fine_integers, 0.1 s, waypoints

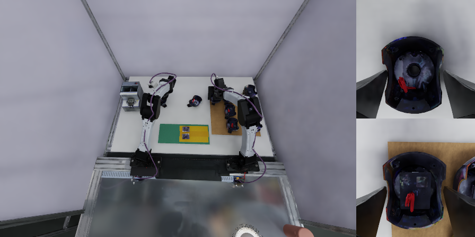R 508 -178 32, 61 -1 -79, 0 -100 1, 87. L 485 257 29, 24 59 -77, 92 -39 -2, 86. Camera -182 57 966, 47 5 -88, 4 -100 -3
50837,-17817,3249,29594,26,10111,8730,48504,25748,2860,-22040,-14449,-7800,8559

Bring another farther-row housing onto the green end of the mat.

50637,-17825,4049,29571,-11,10205,8760,48564,25827,2924,-22021,-14499,-7850,6396
